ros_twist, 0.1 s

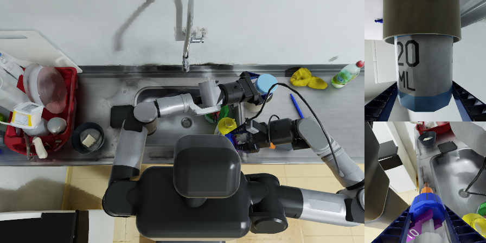R 220 -156 315, -1 87 -50, 98 -10 -19, 56. L 464 -327 309, 34 -88 -34, 93 36 0, 88. Camera -18 29 1218, 33 0 -94, -1 -100 0

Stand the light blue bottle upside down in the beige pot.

right_twist: {linear: {x: 0.000, y: 0.000, z: 0.000}, angular: {x: 0.00, y: 0.00, z: 0.00}}
right_gripper: {position: 0.015}
left_twist: {linear: {x: 0.000, y: -0.004, z: -0.037}, angular: {x: 0.00, y: 0.00, z: 0.00}}
left_gripper: {position: 0.048}
